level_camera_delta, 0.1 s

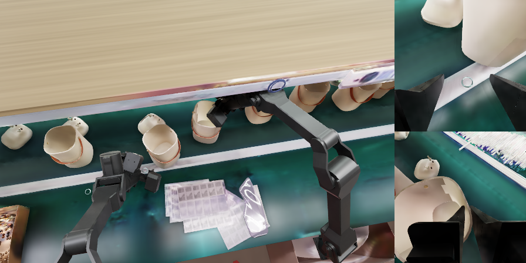R 67 672 466, -52 77 36, 56 -1 83, 6. L -199 793 271, 21 77 60, 94 0 -34, 72. Camera 822, 0 88 47, 100 0 0

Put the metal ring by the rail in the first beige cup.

R500500500500500500494 L501505498500500500470
